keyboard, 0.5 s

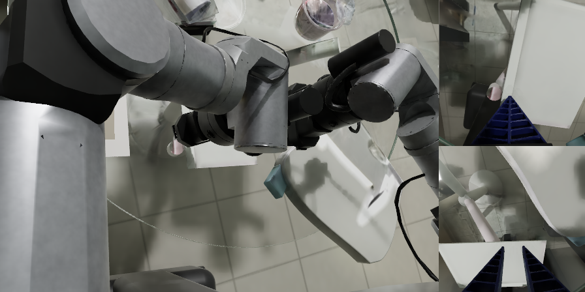R 372 676 206, -8 100 -1, 11 0 -99, 29. L 212 684 187, -1 99 14, 94 -4 34, 0. Camera 720, 35 91 22, 93 -36 0

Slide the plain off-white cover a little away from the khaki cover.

R> a2 f14 w1 x1 L> a12 f8 k1 e9 j2
